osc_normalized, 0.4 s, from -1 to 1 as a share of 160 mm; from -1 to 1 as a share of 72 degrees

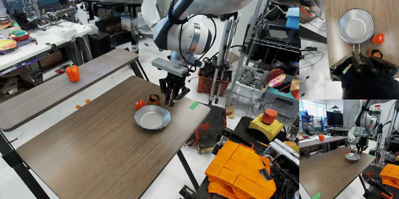R 609 -151 45, -2 34 -94, 100 -3 -4, 23. Camera 254 406 586, 50 -60 -62, -77 -64 0

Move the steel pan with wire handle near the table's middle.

[-0.072, 0.133, -0.153, -0.004, 0.001, -0.083, 1.00]
